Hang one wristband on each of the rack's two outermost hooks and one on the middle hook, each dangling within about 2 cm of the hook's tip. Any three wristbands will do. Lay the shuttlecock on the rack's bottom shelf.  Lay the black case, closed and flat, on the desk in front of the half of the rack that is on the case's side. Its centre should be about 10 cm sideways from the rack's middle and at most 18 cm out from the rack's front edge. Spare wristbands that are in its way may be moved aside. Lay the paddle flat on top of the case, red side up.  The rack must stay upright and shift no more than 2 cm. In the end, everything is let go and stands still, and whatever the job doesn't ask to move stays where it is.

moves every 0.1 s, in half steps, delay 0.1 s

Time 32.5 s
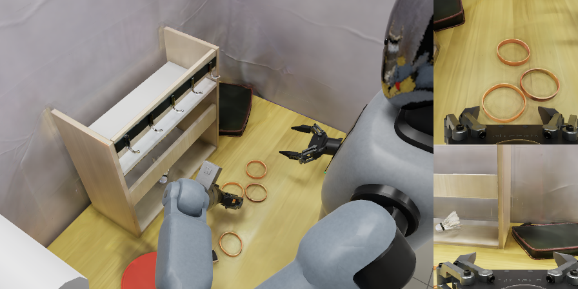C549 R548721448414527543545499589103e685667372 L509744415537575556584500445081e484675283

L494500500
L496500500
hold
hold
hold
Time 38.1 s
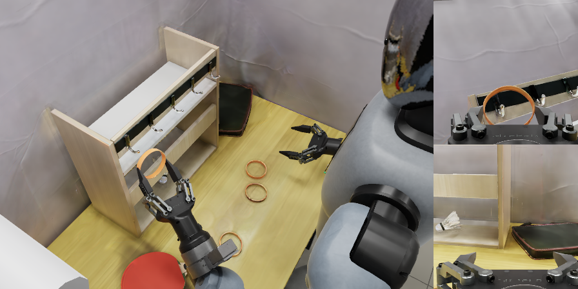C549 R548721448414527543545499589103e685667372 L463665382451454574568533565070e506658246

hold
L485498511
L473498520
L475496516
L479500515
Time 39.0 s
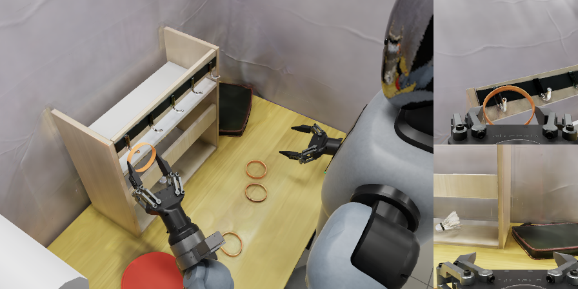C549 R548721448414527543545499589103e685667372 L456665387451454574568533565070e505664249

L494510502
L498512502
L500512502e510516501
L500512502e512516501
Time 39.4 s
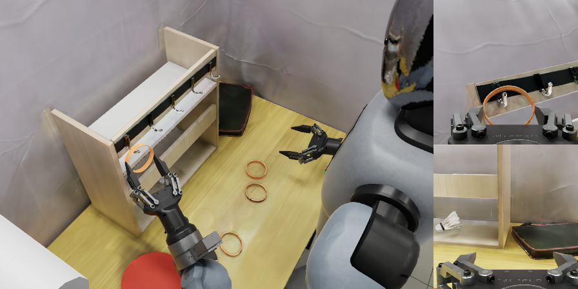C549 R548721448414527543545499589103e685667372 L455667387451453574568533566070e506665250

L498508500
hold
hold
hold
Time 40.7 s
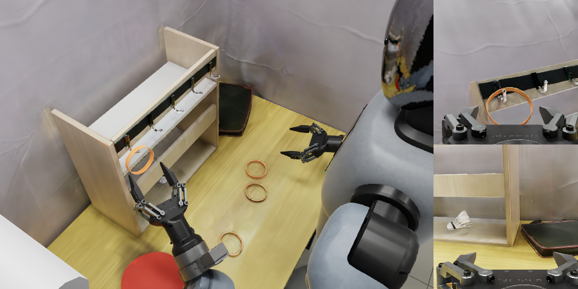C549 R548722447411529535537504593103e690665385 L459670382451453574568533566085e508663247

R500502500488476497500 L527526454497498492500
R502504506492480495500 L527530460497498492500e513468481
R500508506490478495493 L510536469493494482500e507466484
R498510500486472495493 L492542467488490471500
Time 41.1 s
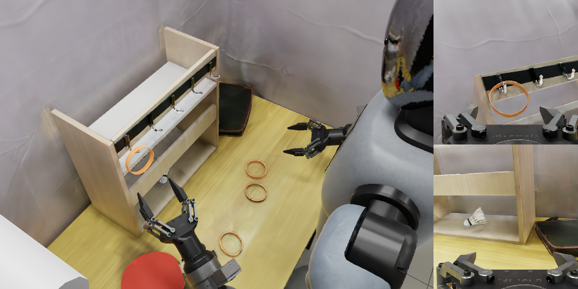C549 R547721446407532518522511597102e693662397 L463676374447458574568530566085e509656244

R497512508489470491492 L490546467486488467500
R496514506489468491500 L490546467488488467500
R492518507491468489495 L492548467488488465500
R490526507493468486500 L490548465488488467500
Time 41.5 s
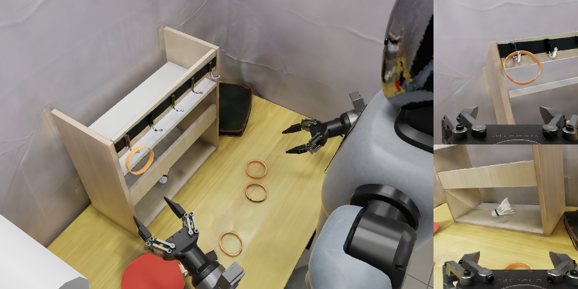C549 R547723444407536492500522598094e692660415 L459686366432479571568521571085e507646242

R482532505499470482495 L492548463488490467500
R476542504505472478500 L493552459488488467500
R470548496514480475500 L495550460488488467500
R468554496522488473500 L497554458490488467500
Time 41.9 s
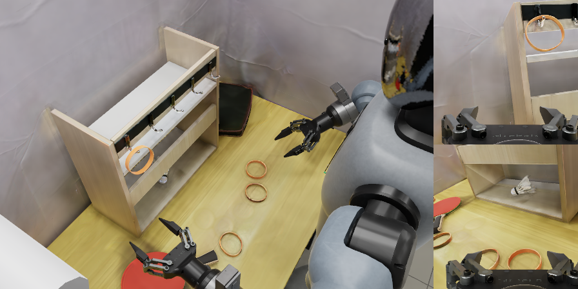C549 R544730443417548473483524596089e687661435 L457697358424503564564511576085e505634243

R476532492515494485500 L500530476493494482500
R478524495517498489500 L500530476495494484500
R482534499521502485500 L498536468493492482500
R480526493519500487500 L498536470493492482500
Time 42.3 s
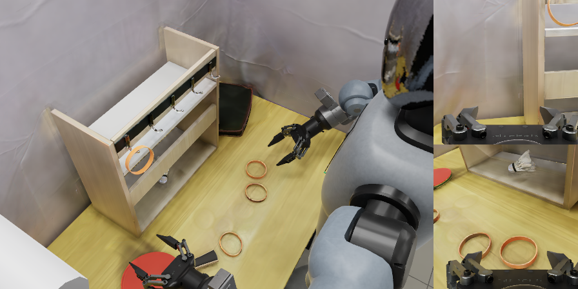C549 R540737442424561477483515597089e682662445 L455705351421519559560505580085e503627245

R486518495514500493500 L501524482495496488500
R490514499512500495500 L501516484497498492500
R494514504512502493500 L501518482497496490500
R494512504512502495500 L501518484497496492500
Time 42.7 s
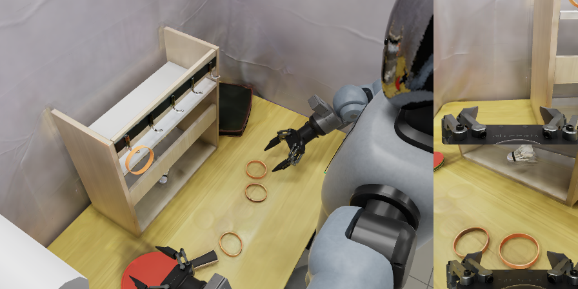C549 R537741441427567483484508598089e679664448 L455711346421528555558502582085e502622246

R494508502510500497500e484482535 L503512490498498494500
R498510504508500497500e483476539 L501512490498498494500
R498508506508500497500 L501510490
R500510506506502494500 L501508490498498496500
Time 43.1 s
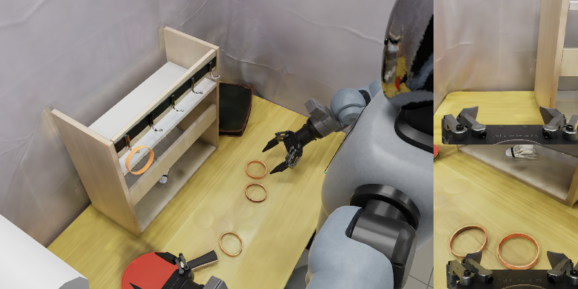C549 R536743440428568486485504599089e677664451 L455713344421532553556501583085e502621246

R500508506508502495500 L499510490
R498508506508502497500e484480533 L501510492498498496500
R500506506506500498500e484470537 L500508494
R503504510506500498500 L500502496
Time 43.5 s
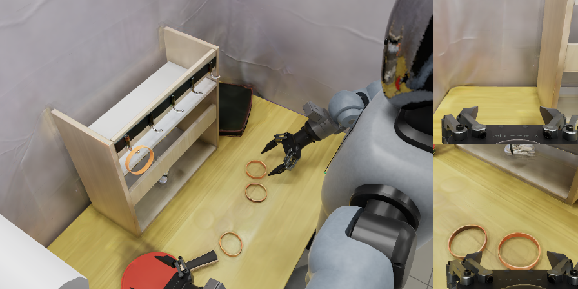C549 R535743440429570488486502599089e675665453 L455715342422534552555500583085e502620247

R505504510
R505506508
R507506508
R507506508
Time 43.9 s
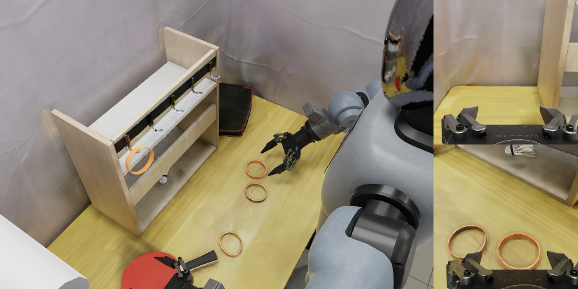C549 R535743440429570489486501599089e674663455 L455715342422534552555500584085e502619247

R504504506
hold
hold
hold
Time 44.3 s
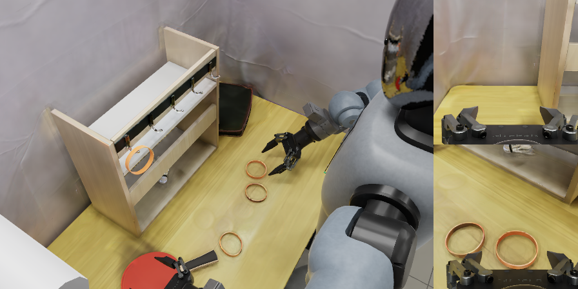C549 R536744441430571490486500599089e674663456 L455715342422535552555500584085e502619247

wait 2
R490514503
R480530507
R476536506
R474532504e471534508
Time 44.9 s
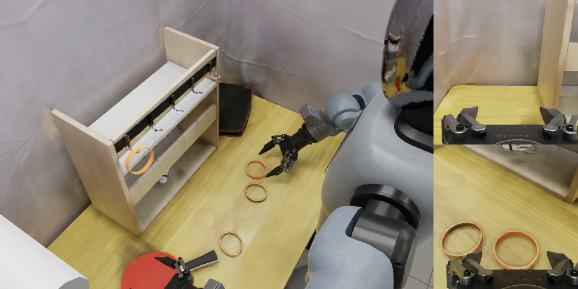C549 R533747441430571490486500599089e672666456 L455715342422535552555500584085e502619247

R480522501e477516515
R490514503
R496506504500500498462
R498502504500500500462
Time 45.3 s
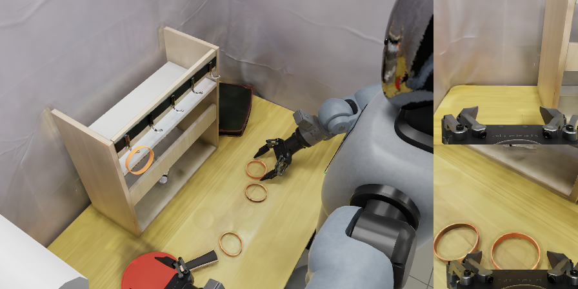C549 R530751441430571490486500599083e668670457 L455715342422535552555500584085e502619247

R500502502500500500472
R502504502500500500484
R502504500500500500484
R502504500500500498484
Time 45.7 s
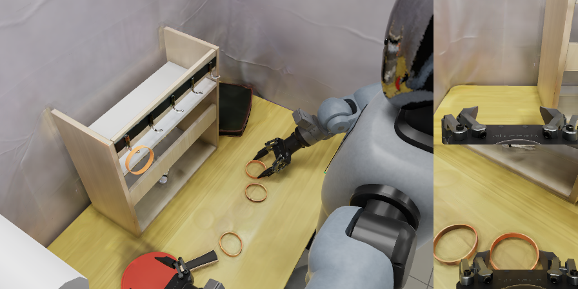C549 R529751441430571490486500599067e668670458 L455715342422535552555500584085e502619247

R498482500502500502490
R492460497
R481446491505500510490
R471444486509502517490e499490508
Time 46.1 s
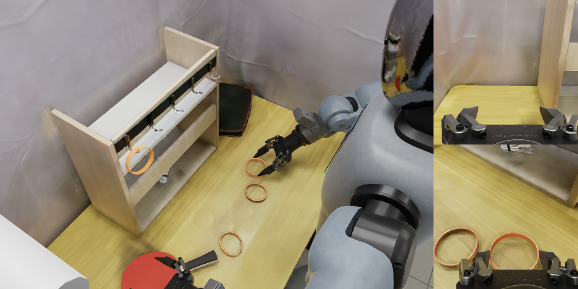C549 R528747441429570491486498599067e668669458 L455715342422535552555500584085e502619247

R483468487503502510490e497492508
R495488490
R496496500
R498496500
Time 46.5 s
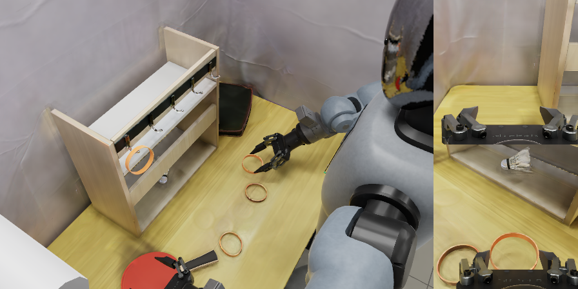C549 R526742440425566494488495599067e669668459 L455715342422535552555500584085e502619247

hold
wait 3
R481472491505500510490
R463444484513502521490
R450424473514502529490
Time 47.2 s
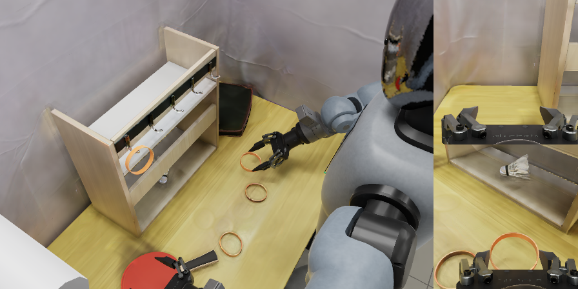C549 R523738439422562497488491599067e668669458 L455715342422535552555500584085e502619247

R446416470514502533490
R446414470514504533490
R450416469514504533490
R450416471514502535490
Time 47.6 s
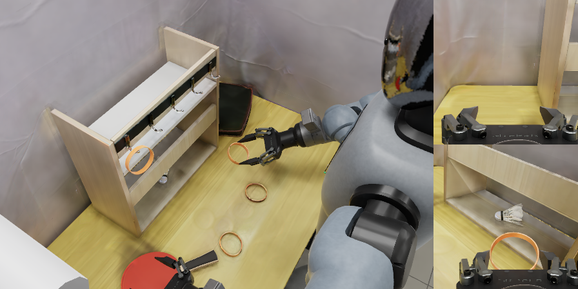C549 R513721434410543505494477597067e667677453 L455715342422535552555500584085e502619247

R452420473512502535490
R454424473512502533490
R455428475512502533490
R457428475512502535490
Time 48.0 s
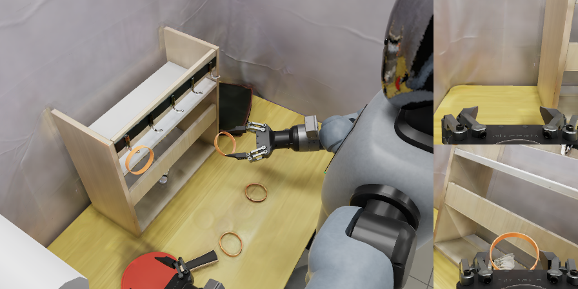C549 R503703429402518509503467594067e663687447 L455715342422535552555500584085e502619247

R461432477512502533490
R461434477512502533490
R463434478510502535490e458552463
R465436476510502533490e456550463
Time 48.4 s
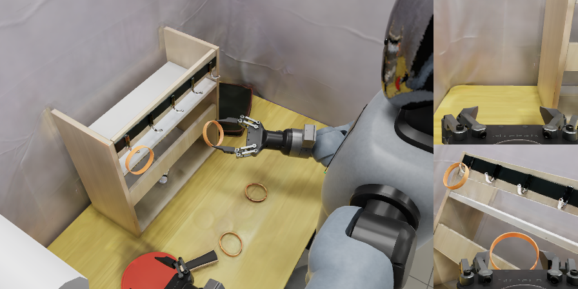C549 R495688424401491511513461591067e656697442 L455715342422535552555500584085e502619247

R465438478510500533490
R467438478508500535490
R469442478508500535490
R473450476508500531490
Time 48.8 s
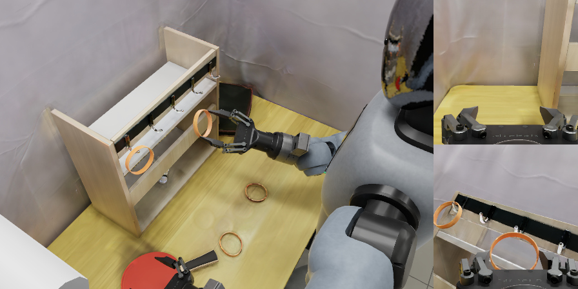C549 R489673419407465510524460588067e646706436 L455715342422535552555500584085e502619247

R475456482508500527490
R485478489503498514490
R492498497
R498504500e501504490
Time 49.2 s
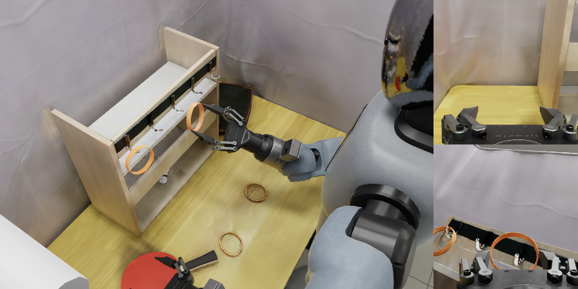C549 R486665416413451507530461587067e638710433 L455715342422535552555500584085e502619247

Re501504490
hold
hold
hold
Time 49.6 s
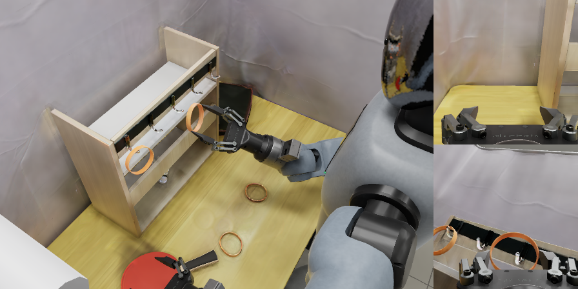C549 R485666416413451507529461587067e638711433 L455715342422535552555500584085e502619247

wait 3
R483500509
R471500516
R473498516
R479502511
R479504511
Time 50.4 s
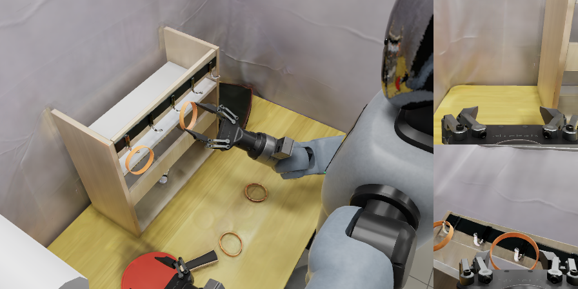C549 R481666418413451507529460587067e634712433 L455715342422535552555500584085e502619247

R481504511
R485504509
R492508505
R496512504
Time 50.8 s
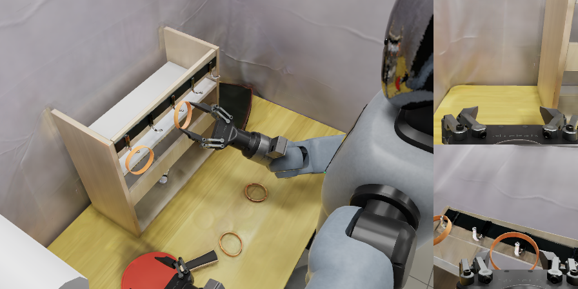C549 R478667419413451507529460587067e631712433 L455715342422535552555500584085e502619247

R498514502
R498512502
R498508500
hold
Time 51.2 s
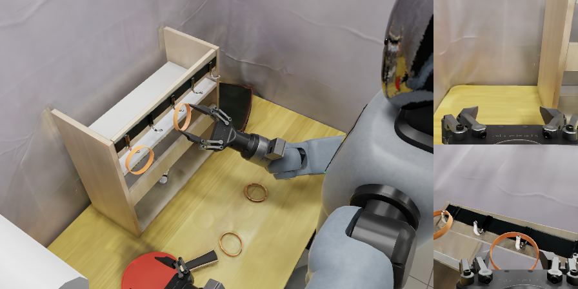C549 R477669420413451507529460587067e631713433 L455715342422535552555500584085e502619247

hold
hold
R500500498500500500508
hold
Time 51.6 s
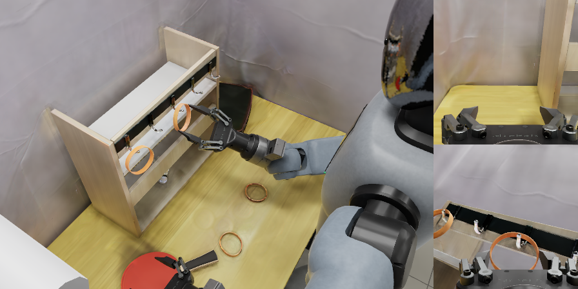C549 R477670420413451507529460587067e631713433 L455715342422535552555500584085e502619247

R500500498500500500516
R502500498500500500516
R528510494500500500515
R555520489500500500507
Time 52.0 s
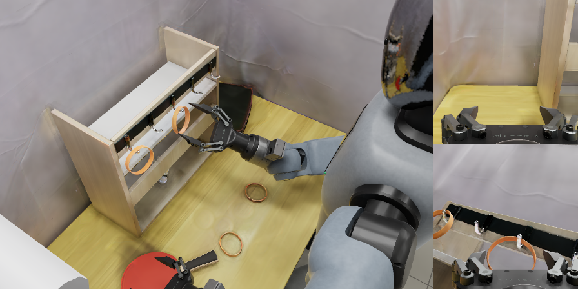C549 R478670420413451507530460587081e633712433 L455715342422535552555500584085e502619247

R567532488498498496500
R567532492496498494500
R550524495
R542532507495498488500
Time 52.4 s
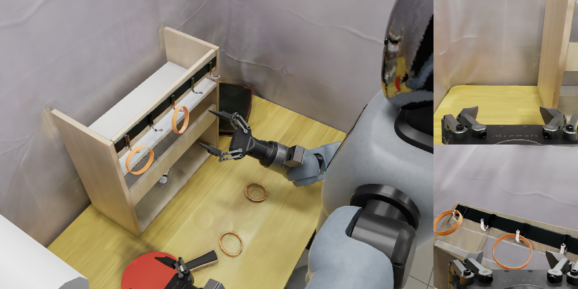C549 R490676418412453507528461588086e645707434 L455715342422535552555500584085e502619247

R541546519489498479500
R539542517491498479500e557462512
R537542512489496479500
R539550517488496475500
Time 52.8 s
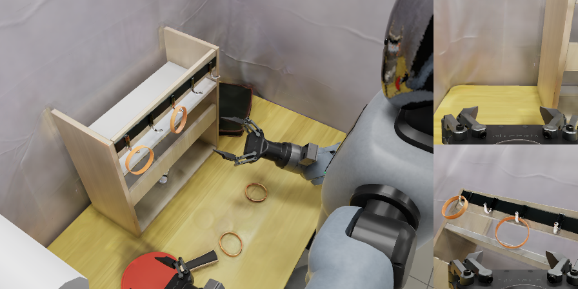C549 R498685421406466509521464591086e655700436 L455715342422535552555500584085e502619247

R531540512491498479500
R531538510491498479500
R538550508488498475500
R532542506489498481500e534464508
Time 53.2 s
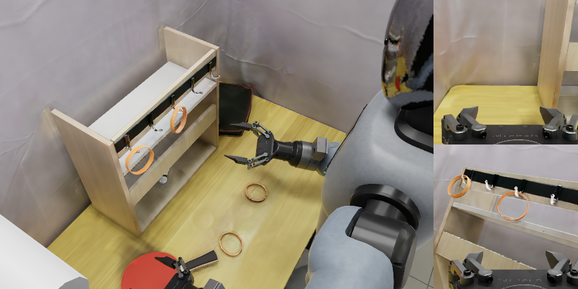C549 R505696423402483509514468594086e664692440 L455715342422535552555500584085e502619247

R532540502489500481500e530466504
R538552504488500475500
R530540500491500479500
R530538498491500479500
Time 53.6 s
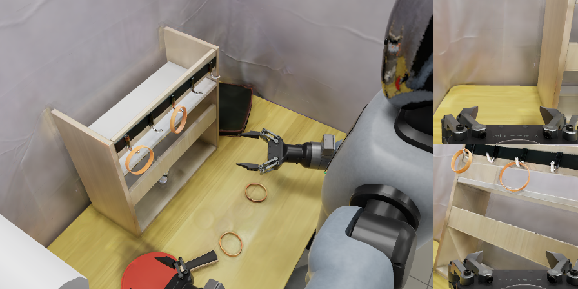C549 R512706424400500510509474596086e670683443 L455715342422535552555500584085e502619247

R536550496486500475500
R530542496489500479500
R530540494491500481500
R536550494487500477500
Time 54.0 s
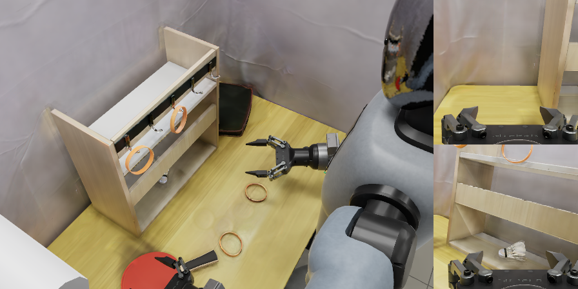C549 R518716424402516509506481598086e673677445 L455715342422535552555500584085e502619247

R530542494489500479500
R529538492491500479500e514482497
R535548488490502475500e514484493
R531540490489502481500
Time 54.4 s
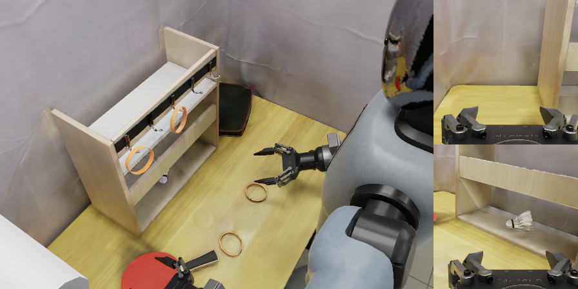C549 R525726422406533508504488599086e676672446 L455715342422535552555500584085e502619247

R529536490489502483500
R529542490491502479500
R527536488493500482500
R519524491493500488500
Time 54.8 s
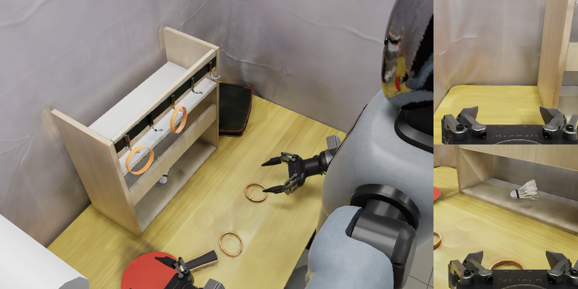C549 R531735420412547507504494600086e677670446 L455715342422535552555500584085e502619247

R514520493495500490500
R512516495497500492500
R510514495496502494500
R510512495496502494500
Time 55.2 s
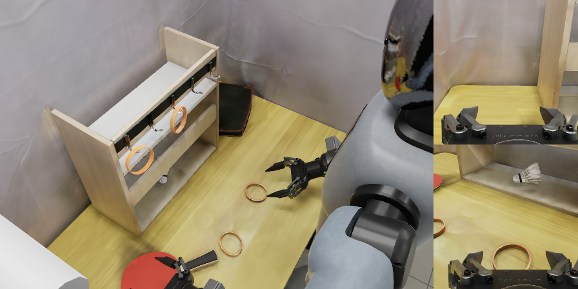C549 R534740419416553505505497600086e677670446 L455715342422535552555500584085e502619247

R508512495496500494500
R508510495496500494500
R508510495
R506508496498500496500
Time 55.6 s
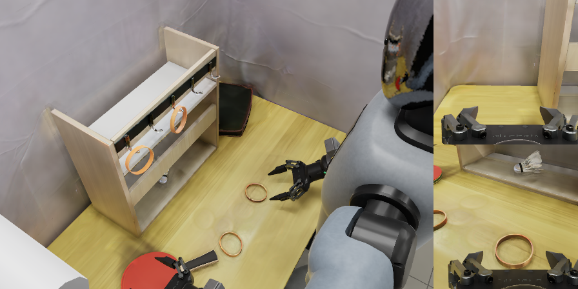C549 R536743418418557505505499600086e677670446 L455715342422535552555500584085e502619247

R504508496
R500500500
R498498500
hold
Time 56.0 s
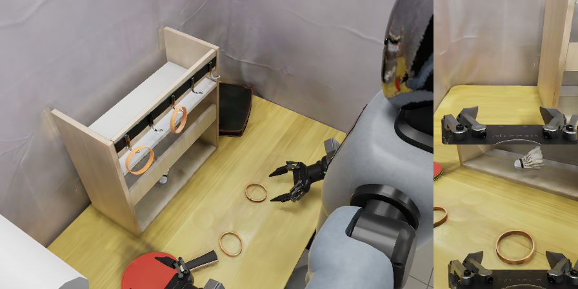C549 R537744418419559504505500600086e677671445 L455715342422535552555500584085e502619247

R482512505
R463528510
R457536511
R459534509
R474522504
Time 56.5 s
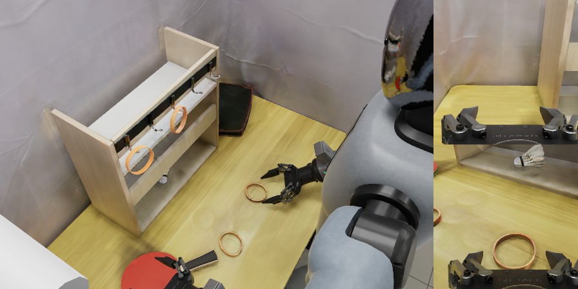C549 R530749419419559504505500600086e674678443 L455715342422535552555500584085e502619247

R486512503
R496506500500500500464
R498502502500500500464
R500500500500500500474
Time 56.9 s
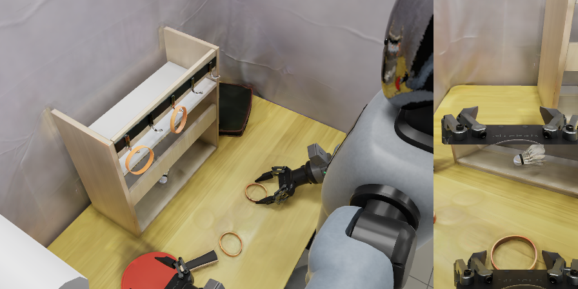C549 R527751419419559504505500600070e672682441 L455715342422535552555500584085e502619247

R500500500500500500488
R500500500500500500488
R500500500500500500488
R498480504502500502490
R498460506502502504490
R493446510505502510490
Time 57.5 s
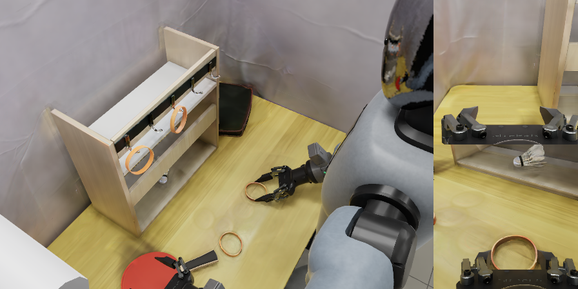C549 R527749420419558505505499600063e672682442 L455715342422535552555500584085e502619247

R491446511507502516490
R495470510503502510490
R502492504
hold
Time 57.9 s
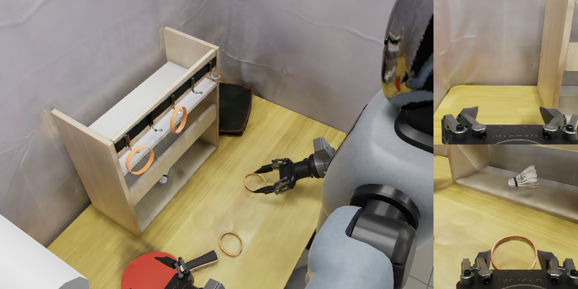C549 R526741422415552508507497600063e674679442 L455715342422535552555500584085e502619247

hold
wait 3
R493480510505502510490
R487458521511504521490
R486448527514506527490
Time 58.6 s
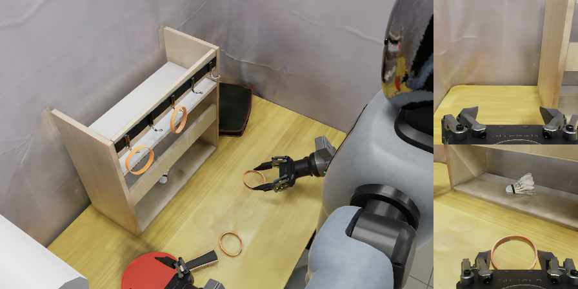C549 R525737423412546510508495600063e674679442 L455715342422535552555500584085e502619247

R484444531514508531490
R484444531514508531490
R484444531516508531490
R482440529516508533490
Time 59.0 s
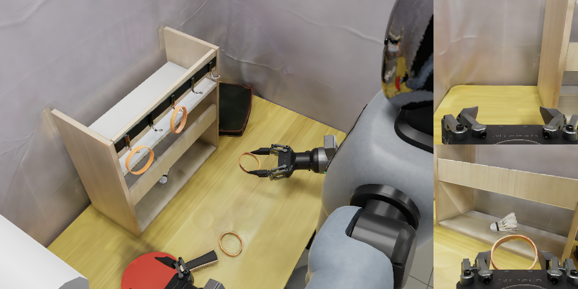C549 R521724429404523518516487598063e675679440 L455715342422535552555500584085e502619247

R482440529514508531490
R480438529514508531490
R480432529514508533490e488536465
R480432529514508533490e484542463
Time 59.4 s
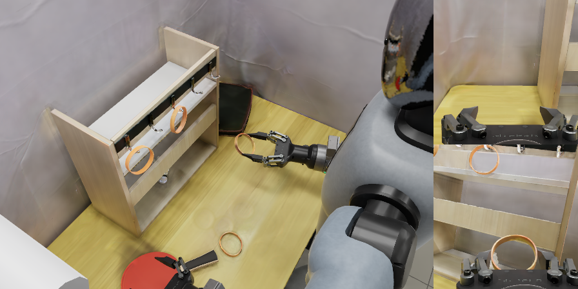C549 R517709435403497525525482595063e673684436 L455715342422535552555500584085e502619247

R480432529514508533490
R478430529516508533490
R478428529516510531490
R478426527514510533490
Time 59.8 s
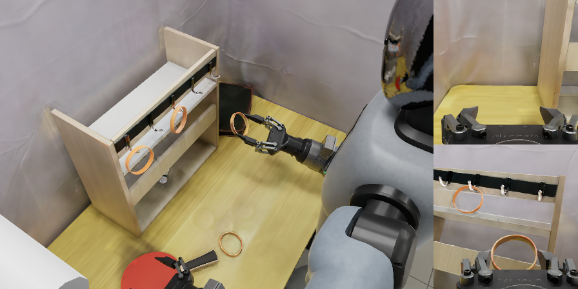C549 R513694440409471528535479591063e668693430 L455715342422535552555500584085e502619247

R478422525514508533490
R478422525514508533490
R478418525514510535490e435552480
R479426521512508531490
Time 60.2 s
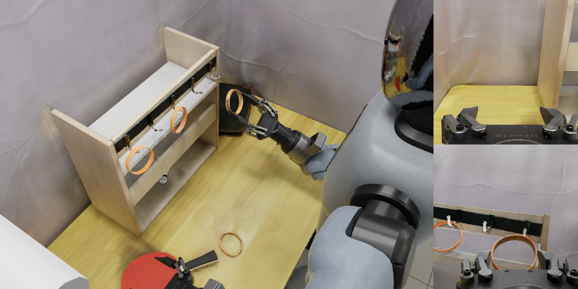C549 R510677445421447530546480587063e659702427 L455715342422535552555500584085e502619247

R481434519510508527490
R487464511507504514490
R494490504
hold
